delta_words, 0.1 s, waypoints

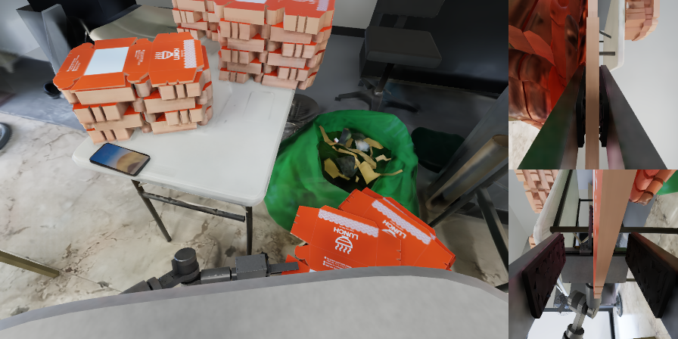R 157 759 59, -24 0 97, 0 100 0, 45. L 122 760 240, 99 1 12, 1 -100 0, 6. Base. Head -6 50. Camera 553, 0 77 64, 100 0 0

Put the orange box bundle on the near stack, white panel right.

R down 1 near 1 tipaway 0 close 45 L near 1 tipaway 0 close 6 B500500500 E501500
